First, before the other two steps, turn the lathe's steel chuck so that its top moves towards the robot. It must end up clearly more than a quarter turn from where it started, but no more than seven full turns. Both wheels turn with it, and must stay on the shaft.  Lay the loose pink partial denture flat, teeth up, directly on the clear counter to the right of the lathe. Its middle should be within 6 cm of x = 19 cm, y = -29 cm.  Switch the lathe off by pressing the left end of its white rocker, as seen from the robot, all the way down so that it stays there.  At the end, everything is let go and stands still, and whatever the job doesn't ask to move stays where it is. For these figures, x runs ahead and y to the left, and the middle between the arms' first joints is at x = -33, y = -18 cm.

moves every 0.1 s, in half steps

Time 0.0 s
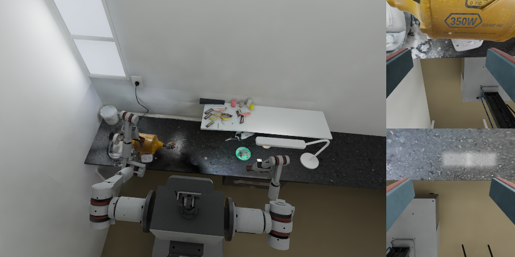C555 R612819388501597523600501492078e629813326 L413799423501600498600499490078e409792381

R473502508501504512500
R453502518502508522500 L496502496
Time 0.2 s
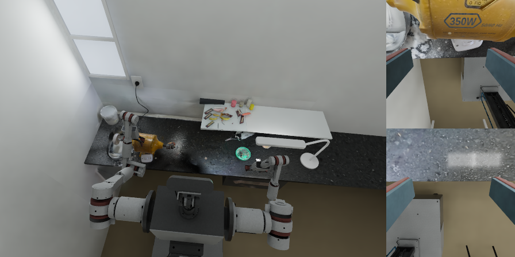C555 R608819389496597523599507490078e626814326 L413799423501600498600499490078e409792381

R418504529503510536500 L496502498
R391504537504512546500
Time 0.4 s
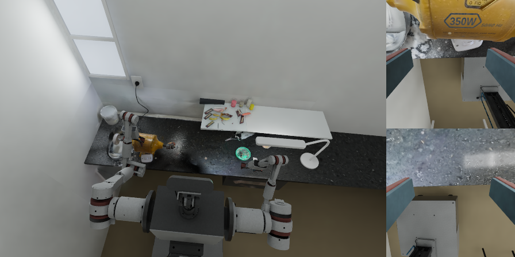C555 R597820393482595525597522486078e617816326 L413799423501600498600499490078e409792381

R383504538502512550500
R383506538502510550500
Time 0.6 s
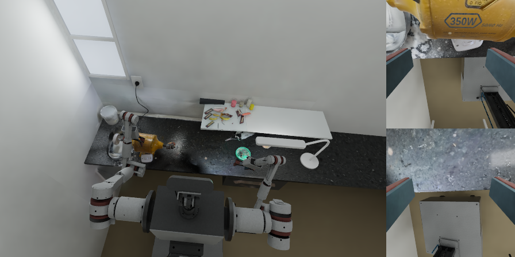C555 R584820397465590528590540483078e606818325 L413799423501600498600499490078e409792381

R385506540502506548500
R385506538500504548500e420508477
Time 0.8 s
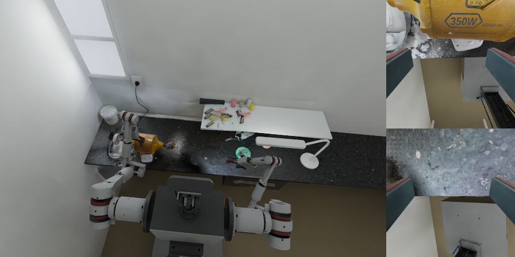C555 R571820402450581529580556481078e596819322 L413799423501600498600499490078e409792381

R385504540500504546500e422504478
R385506540498502546500
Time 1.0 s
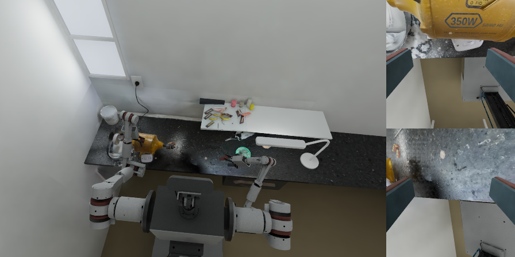C555 R558821406436571530569570480078e587820320 L413799423501600498600499490078e409792381

R385504540498500546500
R387504539498498544500
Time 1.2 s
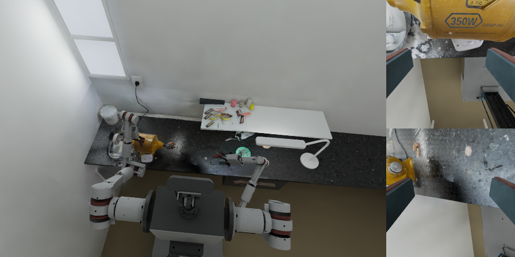C555 R544821411425559529555581480078e579819318 L413799423501600498600499490078e409792381

R385504540496496545500
R385502540493496543500e464492499
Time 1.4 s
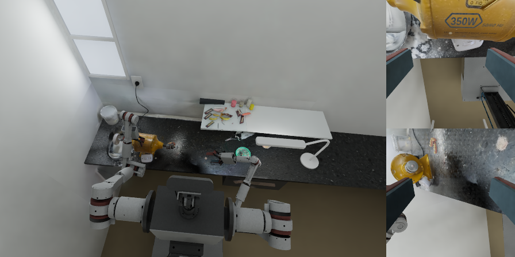C555 R531821415415545527541589479078e572817318 L413799423501600498600499490078e409792381

R385504540492494543500e477492508
R389508541491492541500
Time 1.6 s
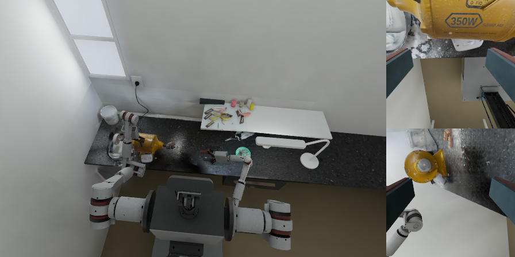C555 R518822419408532524526594477078e569816319 L413799423501600498600499490078e409792381

R387504541489492539500
R387500543487492539500e484480544
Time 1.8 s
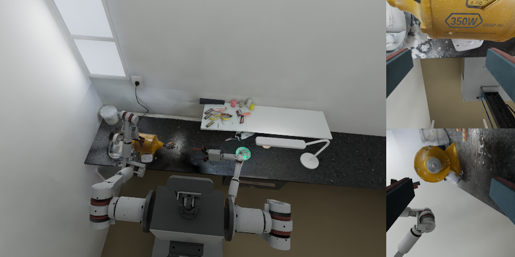C555 R509822422405522521516595474078e565814321 L413799423501600498600499490078e409792381

R401502538487492535500e500482548
R417504535488492529500
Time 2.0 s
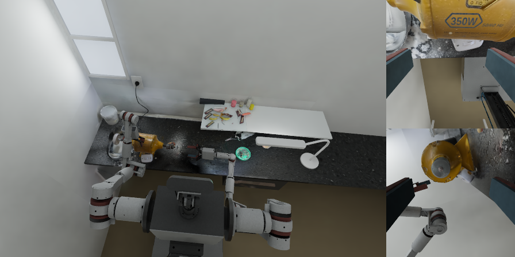C555 R494822427402507516501595469078e564812327 L413799423501600498600499490078e409792381

R446502527492494519500
R467502515495496510500
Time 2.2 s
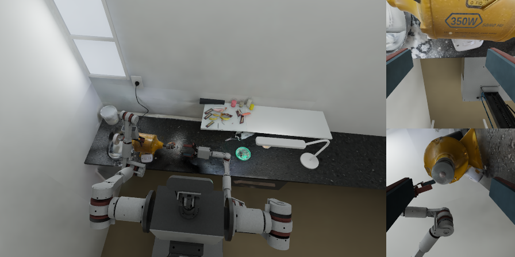C555 R488822429401501514496594466078e563810331 L413799423501600498600499490078e409792381

R491500511e515500513
R504500506e518506504
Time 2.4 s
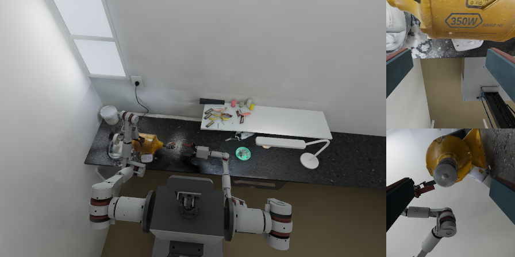C555 R487821430401499514494594465078e564809332 L413799423501600498600499490078e409792381

R506504501
R506502503
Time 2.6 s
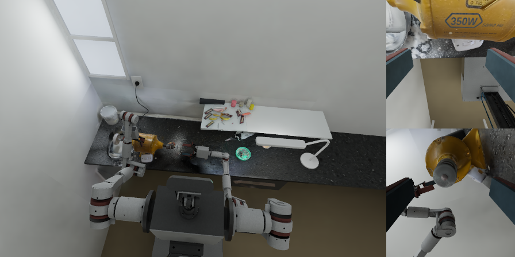C555 R487822430401499514494594466078e565810332 L413799423501600498600499490078e409792381

R508502503
R508502503
R504502504
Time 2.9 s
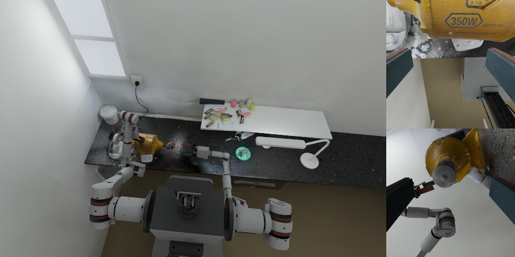C555 R487822430401499514495594466078e565810332 L413799423501600498600499490078e409792381

hold
hold
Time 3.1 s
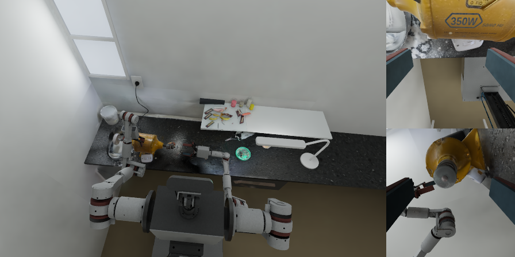C555 R488822430401500514495594466078e565810333 L413799423501600498600499490078e409792381

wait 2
R482492503500500500496
R465486509
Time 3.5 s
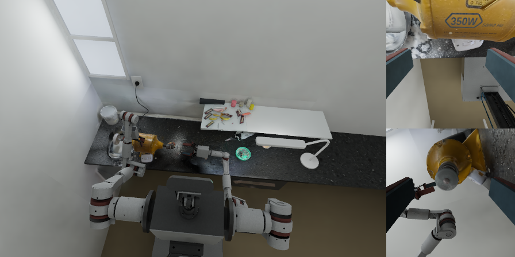C555 R486821431401500515495594466077e564809333 L413799423501600498600499490078e409792381

R437488511500500500486
R417492513498500500489
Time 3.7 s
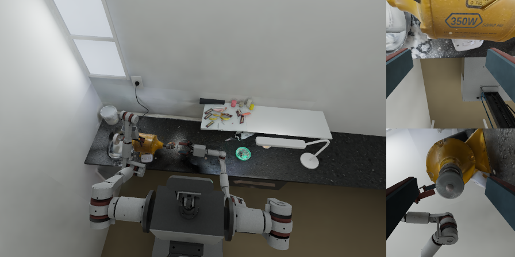C555 R478820433401500515495594465068e561807335 L413799423501600498600499490078e409792381

R421494511500498500486e490488519
R430496508500498500492e497490518
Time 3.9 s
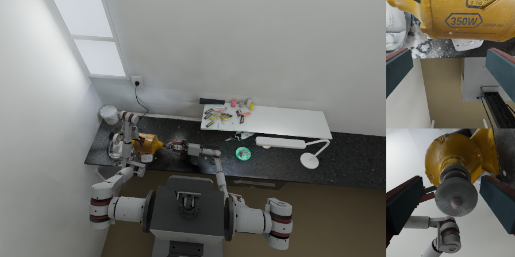C555 R470819434401499514494594465060e560806336 L413799423501600498600499490078e409792381

R452504502500498498493
R470502500
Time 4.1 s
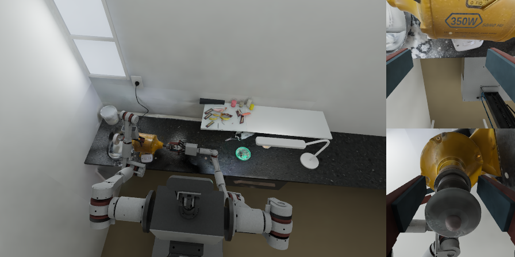C555 R466820434401500514495594465056e559805338 L413799423501600498600499490078e409792381

R486500501500500500478
R496498500500500500479
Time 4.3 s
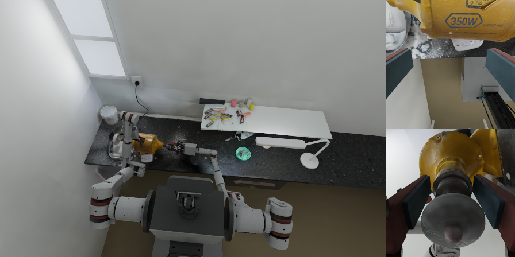C555 R465820434401500514495594465044e559804338 L413799423501600498600499490078e409792381

R500500500500500500487
hold
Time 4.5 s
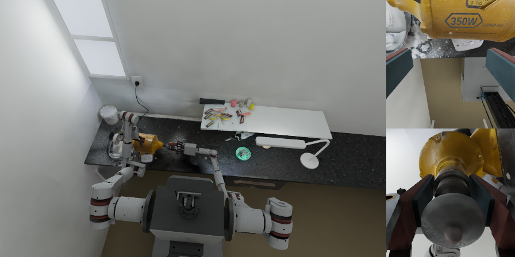C555 R465820434401500514495594465039e559804338 L413799423501600498600499490078e409792381

hold
hold
R500500500500500500506
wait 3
R500500500532500495500
R500500500563500491500
